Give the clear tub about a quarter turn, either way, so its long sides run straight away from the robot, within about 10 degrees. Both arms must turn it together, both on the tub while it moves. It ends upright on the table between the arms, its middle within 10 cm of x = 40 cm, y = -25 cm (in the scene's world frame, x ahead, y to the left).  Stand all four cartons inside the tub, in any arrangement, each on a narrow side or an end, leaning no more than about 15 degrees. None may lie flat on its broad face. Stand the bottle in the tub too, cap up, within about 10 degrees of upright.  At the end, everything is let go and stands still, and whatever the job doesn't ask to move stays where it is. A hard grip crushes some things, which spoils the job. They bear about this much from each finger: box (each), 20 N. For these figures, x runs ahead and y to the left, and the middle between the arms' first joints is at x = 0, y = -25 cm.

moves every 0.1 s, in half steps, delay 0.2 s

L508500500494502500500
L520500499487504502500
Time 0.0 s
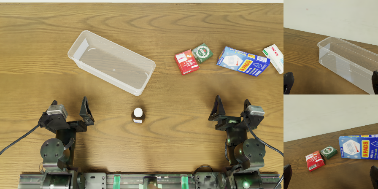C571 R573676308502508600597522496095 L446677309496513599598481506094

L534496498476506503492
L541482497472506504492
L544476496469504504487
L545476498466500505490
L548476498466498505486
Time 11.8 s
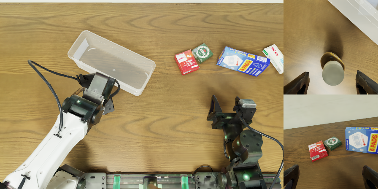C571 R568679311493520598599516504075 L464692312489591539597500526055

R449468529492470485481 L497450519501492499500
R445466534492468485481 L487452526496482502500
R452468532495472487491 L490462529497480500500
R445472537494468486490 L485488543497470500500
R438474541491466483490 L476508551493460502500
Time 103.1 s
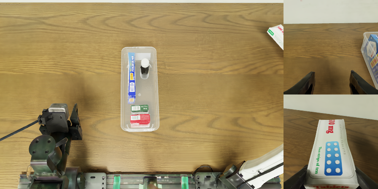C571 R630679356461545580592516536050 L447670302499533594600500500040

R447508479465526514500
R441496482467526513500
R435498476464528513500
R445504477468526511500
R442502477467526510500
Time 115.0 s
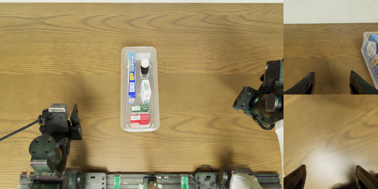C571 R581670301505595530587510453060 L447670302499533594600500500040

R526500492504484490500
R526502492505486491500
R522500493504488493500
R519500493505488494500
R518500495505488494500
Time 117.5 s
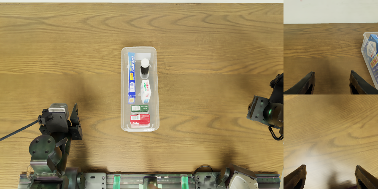C571 R591670298509593536595503468060 L447670302499533594600500500040

hold
hold
hold
hold
hold
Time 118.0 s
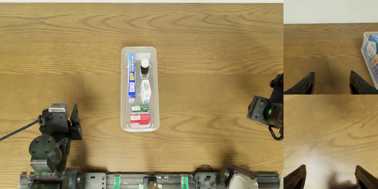C571 R591670298509593536595503468060 L447670302499533594600500500040

done
